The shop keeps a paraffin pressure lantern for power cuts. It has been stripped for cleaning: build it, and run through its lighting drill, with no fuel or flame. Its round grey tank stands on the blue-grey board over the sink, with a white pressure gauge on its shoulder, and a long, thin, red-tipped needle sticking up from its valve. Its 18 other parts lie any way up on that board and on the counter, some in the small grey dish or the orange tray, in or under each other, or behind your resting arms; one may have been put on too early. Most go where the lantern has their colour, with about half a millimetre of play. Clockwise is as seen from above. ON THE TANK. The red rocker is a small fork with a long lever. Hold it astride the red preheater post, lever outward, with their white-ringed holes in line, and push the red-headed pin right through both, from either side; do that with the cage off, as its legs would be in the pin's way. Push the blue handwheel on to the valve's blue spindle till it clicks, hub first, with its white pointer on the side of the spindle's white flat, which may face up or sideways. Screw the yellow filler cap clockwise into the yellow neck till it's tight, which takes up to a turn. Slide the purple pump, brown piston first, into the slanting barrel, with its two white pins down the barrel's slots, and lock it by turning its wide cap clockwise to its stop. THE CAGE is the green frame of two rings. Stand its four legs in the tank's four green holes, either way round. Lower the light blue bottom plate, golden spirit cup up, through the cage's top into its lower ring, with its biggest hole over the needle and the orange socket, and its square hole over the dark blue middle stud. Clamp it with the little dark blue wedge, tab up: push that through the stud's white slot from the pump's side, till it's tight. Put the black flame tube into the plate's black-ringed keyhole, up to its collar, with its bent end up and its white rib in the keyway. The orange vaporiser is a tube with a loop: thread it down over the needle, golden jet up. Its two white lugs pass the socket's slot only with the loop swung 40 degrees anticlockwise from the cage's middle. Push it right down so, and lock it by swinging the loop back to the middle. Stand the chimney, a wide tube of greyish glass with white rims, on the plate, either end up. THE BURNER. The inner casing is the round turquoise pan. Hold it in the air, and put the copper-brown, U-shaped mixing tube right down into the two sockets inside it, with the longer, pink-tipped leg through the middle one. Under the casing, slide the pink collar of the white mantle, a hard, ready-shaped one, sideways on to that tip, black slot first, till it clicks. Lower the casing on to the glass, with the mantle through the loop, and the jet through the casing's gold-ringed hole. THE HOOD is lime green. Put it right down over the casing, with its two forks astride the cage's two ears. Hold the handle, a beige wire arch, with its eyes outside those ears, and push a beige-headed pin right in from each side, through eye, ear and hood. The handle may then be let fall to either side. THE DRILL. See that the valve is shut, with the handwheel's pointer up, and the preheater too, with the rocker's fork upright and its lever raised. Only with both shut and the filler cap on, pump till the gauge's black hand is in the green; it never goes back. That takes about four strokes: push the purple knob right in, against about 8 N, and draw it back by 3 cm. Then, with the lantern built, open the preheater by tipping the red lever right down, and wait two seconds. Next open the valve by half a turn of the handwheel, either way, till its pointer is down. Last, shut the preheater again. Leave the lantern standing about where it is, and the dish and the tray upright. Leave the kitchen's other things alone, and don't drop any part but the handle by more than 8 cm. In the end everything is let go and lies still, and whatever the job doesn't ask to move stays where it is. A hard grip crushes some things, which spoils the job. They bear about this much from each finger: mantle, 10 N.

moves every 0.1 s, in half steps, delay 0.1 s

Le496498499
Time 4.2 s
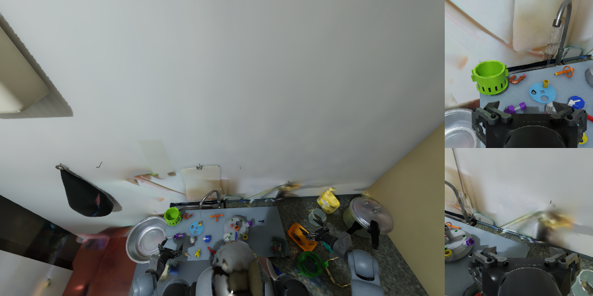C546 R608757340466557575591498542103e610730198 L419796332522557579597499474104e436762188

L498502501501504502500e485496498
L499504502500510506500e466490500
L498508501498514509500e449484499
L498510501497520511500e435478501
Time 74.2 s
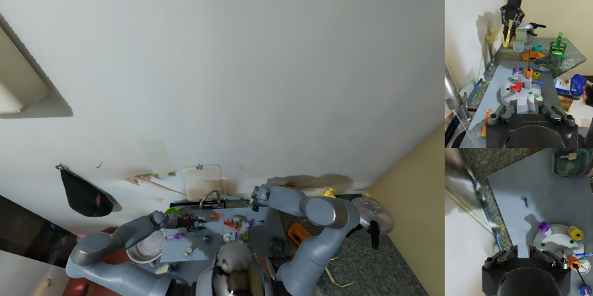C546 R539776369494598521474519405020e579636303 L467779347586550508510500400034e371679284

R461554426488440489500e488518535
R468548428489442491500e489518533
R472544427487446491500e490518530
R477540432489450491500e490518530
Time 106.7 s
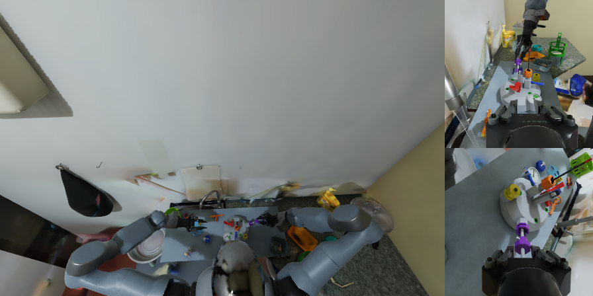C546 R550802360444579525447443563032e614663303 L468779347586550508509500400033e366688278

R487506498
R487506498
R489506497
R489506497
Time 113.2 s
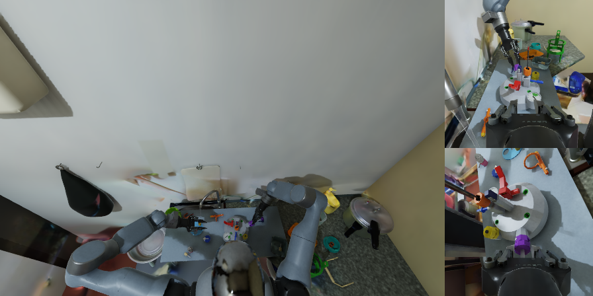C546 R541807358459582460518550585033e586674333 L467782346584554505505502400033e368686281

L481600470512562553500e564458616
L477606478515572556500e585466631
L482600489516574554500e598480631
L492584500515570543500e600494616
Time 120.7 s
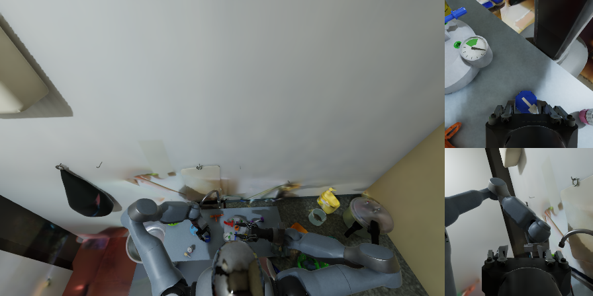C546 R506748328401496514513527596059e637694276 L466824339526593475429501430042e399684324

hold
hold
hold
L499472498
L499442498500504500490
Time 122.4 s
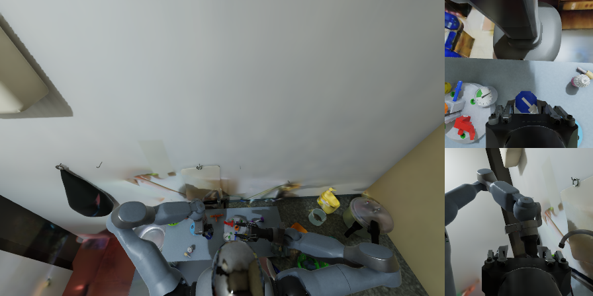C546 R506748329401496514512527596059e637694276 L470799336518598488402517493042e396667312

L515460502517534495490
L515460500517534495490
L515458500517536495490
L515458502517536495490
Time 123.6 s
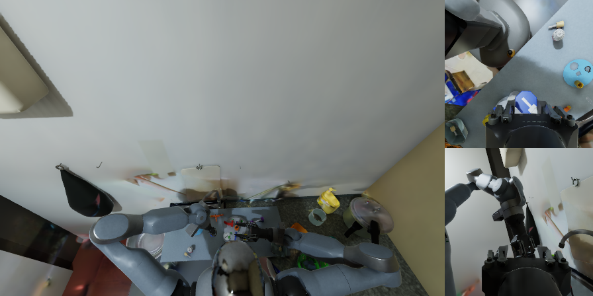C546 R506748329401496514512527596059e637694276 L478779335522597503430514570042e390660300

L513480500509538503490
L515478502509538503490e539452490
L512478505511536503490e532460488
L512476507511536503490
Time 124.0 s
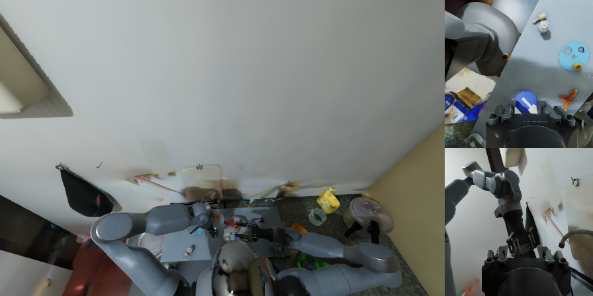C546 R506748329401496514512527596059e637694276 L480776333521598503453507588042e396653299

L514478504511536503490
L516478504511536501490e528468488
L515478500509536502490e540454482
L509478503510536505490
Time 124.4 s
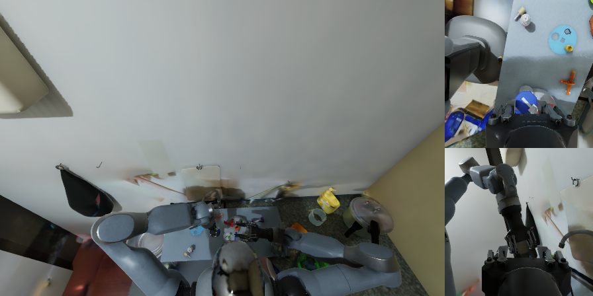C546 R506748329401496514512527596059e637694276 L483772333521598504479500598042e400649297

L514478504511536503490
L516476506511536501490e541458475
L516476504511538501490e552448470
L511478507512536505490
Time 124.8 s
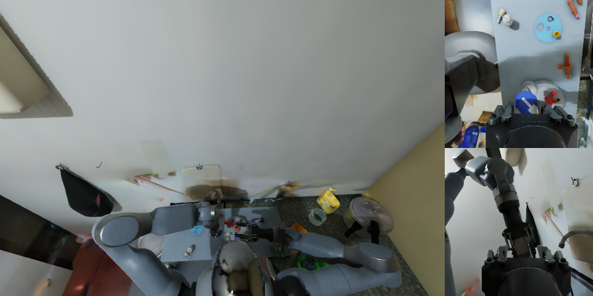C546 R506748329401496514512527596059e637694276 L486769332520598505507494600042e406642294

L512478507511536503490
L516476506511536501490
L516476506511536501490e516482483
L516476506511538503490e518482482
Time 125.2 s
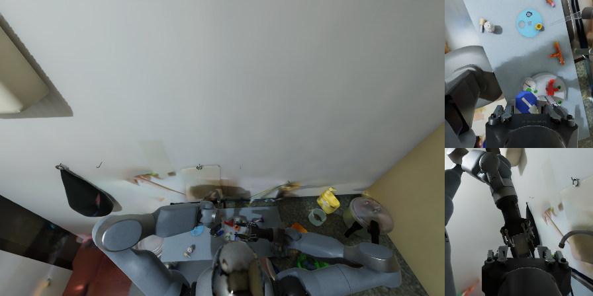C546 R506748329401496514512527596059e637694276 L488766332520598506534488593042e410638291

L514476506511536503490
L519474507511536501490
L516474506511536501490
L516476506513536500490
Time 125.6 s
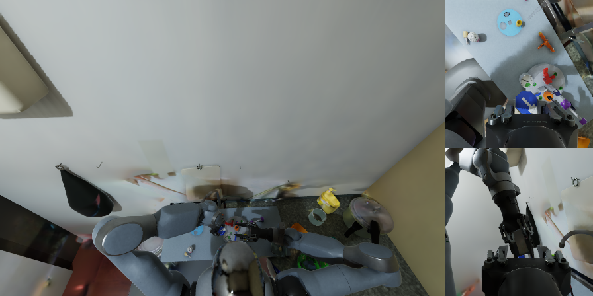C546 R506748329401496514512527596059e637694276 L490762331520598506558483580042e412636289

L518476505511536503490
L517476501511538503490
L518476505511538501490
L518476503511536501490
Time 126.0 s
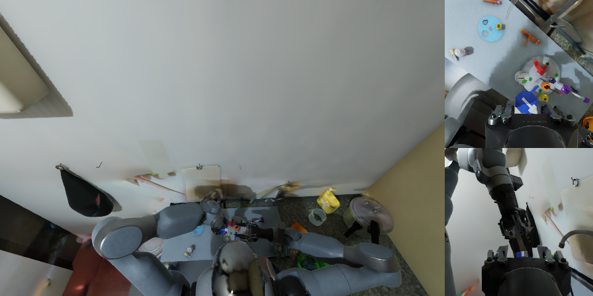C546 R506748329401496514512527596059e637694276 L493759331520598508578480559042e413635287

L518474505511536501490e504492486
L518474505511538501490
L516476506511536503490
L516476504511536501490
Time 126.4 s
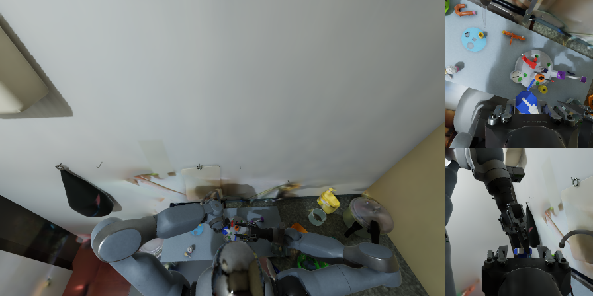C546 R506748329401496514512527596059e637694276 L496755330520598508592478534042e413634286

L518474505513538500490
L518474505513536500490
L520474502511536501490
L520474504511536501490
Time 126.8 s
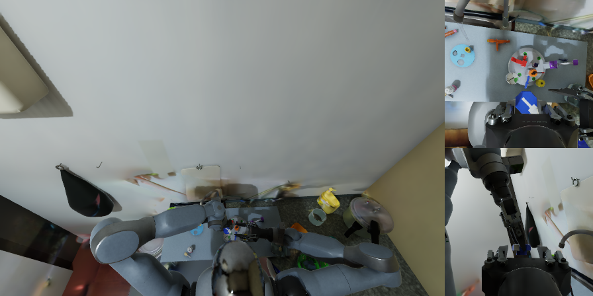C546 R506748329401496514512527596059e637694276 L498752330521597509598479505042e412634286

L514482506506520498490
L509490503
L506494505
L506496505
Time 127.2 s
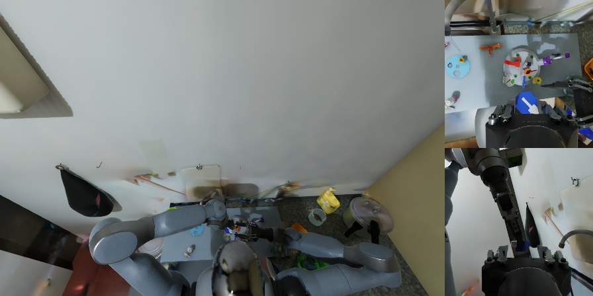C546 R506748329401496514512527596059e637694276 L500750330522597510597479493042e412635286

L506496505
L504496505
L503496503
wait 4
R485500500498502501500
R475500501
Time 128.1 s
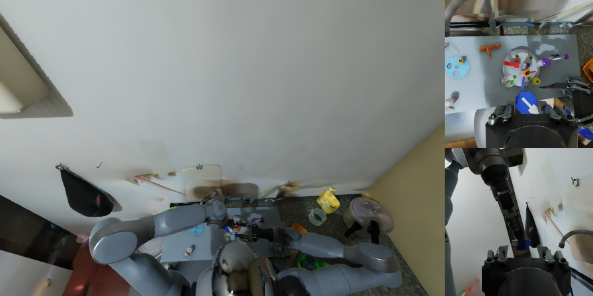C546 R505748330401496515514527595059e637695277 L500749331522597510597479493042e412635286

R475498495499500502500e499514517
R480498498e502522506
R484498501
R485500498
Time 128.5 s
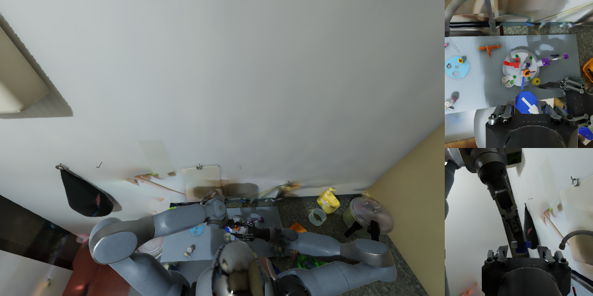C546 R501748330401495516514527595059e637696281 L500749331522597510597479493042e411635286

R491500498e502514499
R493498498e506520492
R492498500
R489498499
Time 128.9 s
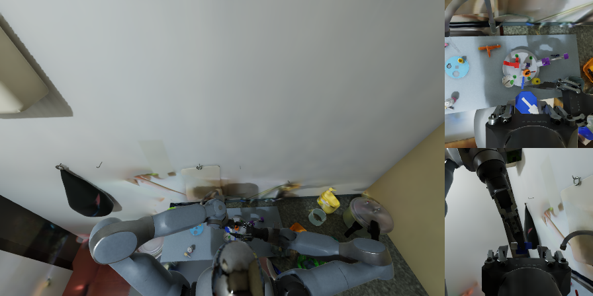C546 R499748330401495516514527595059e636697282 L500749331522597510597479493042e411635286

R489498499
R491498498e502516499
R495500497500498500468e504518493
R499500498500500500468
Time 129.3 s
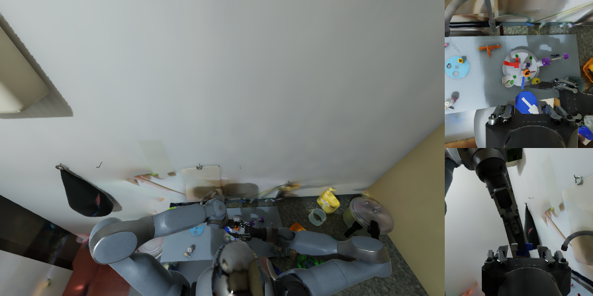C546 R498747330401495515513527595055e636698284 L500749331522597510597479493042e411635286

R500500500500500500478
R500500500500500500486
R500500500500500500486
R500500500500500500486
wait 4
L500500500500500500514
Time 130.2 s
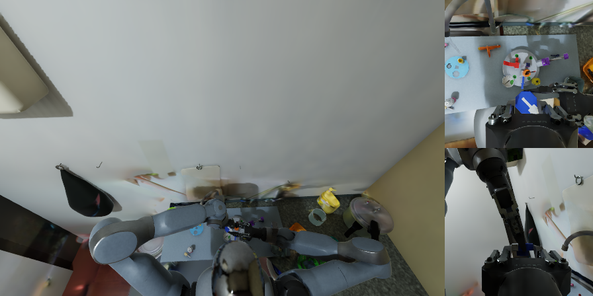C546 R497747330401495515513527595042e636699283 L500749331522597510597478493042e411635286

L500500500500500500510
L500500500500500500508
hold
hold
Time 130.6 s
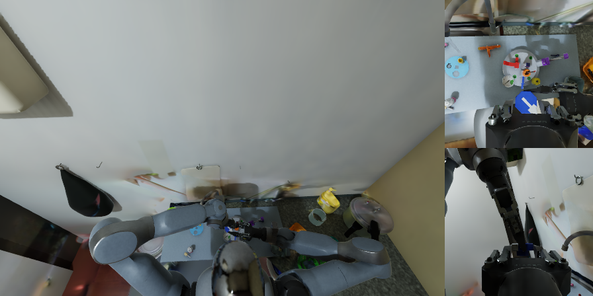C546 R497747330401495515513527595042e636699283 L500749331522597510597478493051e411635285

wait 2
L495474497
L488446495
L491438505501490496500
L494450508495480491500
L495468512492472488482e469516495
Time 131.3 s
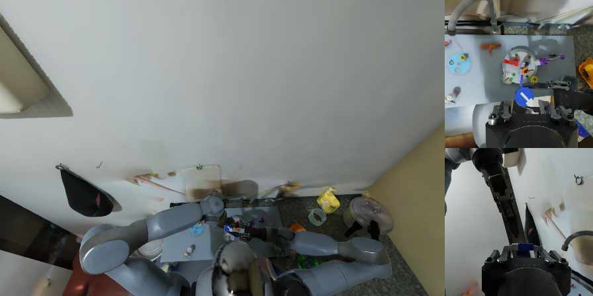C546 R497747330401495515513527595042e636699283 L499741329524597508597476498051e408635281

L499478517490468486482e469518501
L503486511487468485487
L502488512488466487500
L500486513486466488500
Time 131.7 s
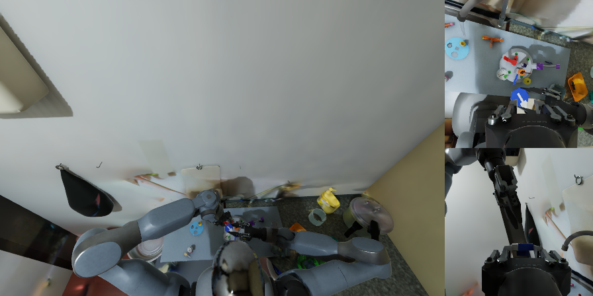C546 R497747330401495515513527595042e636699283 L499736331533594506592467522034e402638279

L500482515488468487500
L498482515489466484500
L500482513489466484500
L499484511488468487500
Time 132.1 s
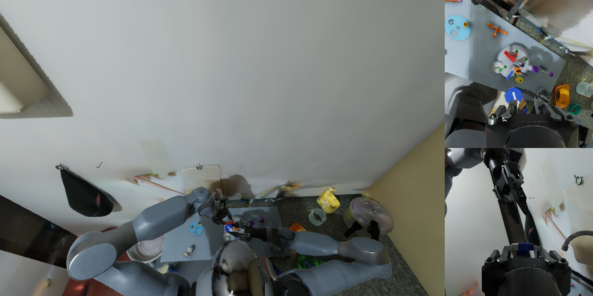C546 R497747330401495515513527595042e636699283 L500733334541591506579461547034e399640278

L501486510488468487500
L500484513488466487500
L499484511488468487500
L500486508488468487500
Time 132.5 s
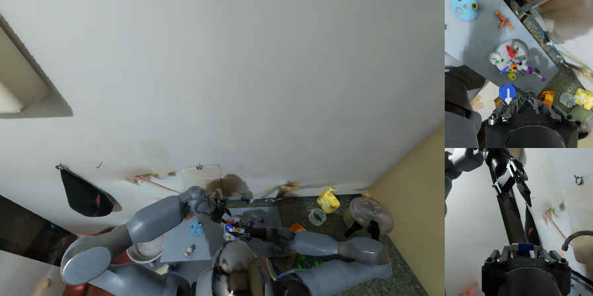C546 R497747330401495515513527595042e636699283 L501730336549587508560460569034e395641275

L500486508487466485500
L500486508487468485500
L498486509488468487500
L498488509488468487500e493502475
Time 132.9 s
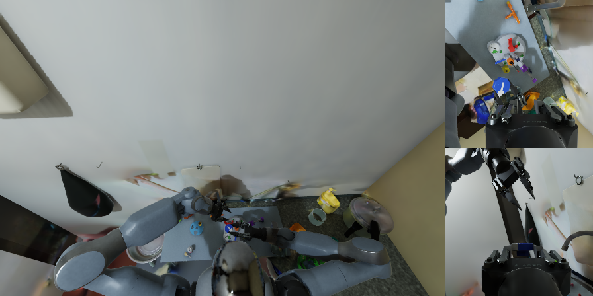C546 R497747330401495515513527595042e636699283 L501727338556582512537462585034e392644272

L500488506488468487500
L497492505484468490500
L497494503483468491500
L495498504481468493500
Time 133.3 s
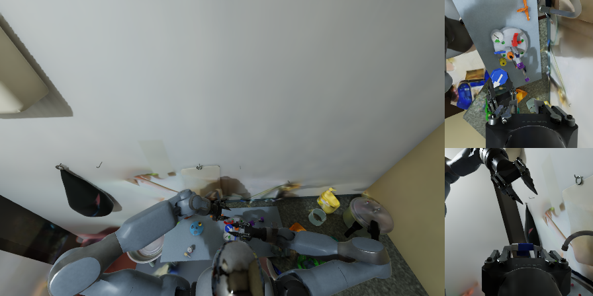C546 R497747330401495515513527595042e636699283 L502724340560578517511470595034e390644269

L494502500482470495500
L494506500480470496500
L495508497478470496500
L494506500478470496500
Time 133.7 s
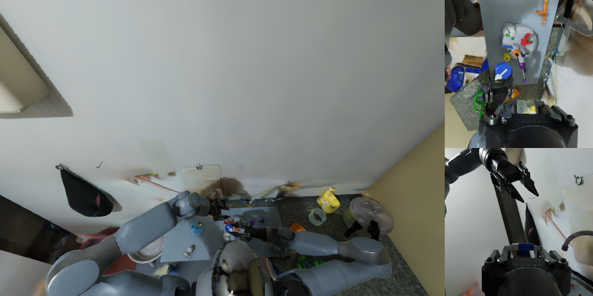C546 R497747330401495515513527595042e636699283 L501725341560577519487486598034e390644267

L494506500480470496500
L494506500480470496500e530472476
L493508498478470496500e539464471
L492506500478470496500
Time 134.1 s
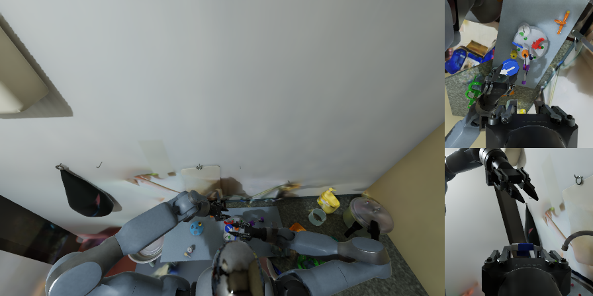C546 R497747330401495515513527595042e636699283 L501725340560578519465503594034e394640265

L492506500478470496500
L492504500480470496500e544466474
L492504502480470496500e555462469
L494504500489482499500
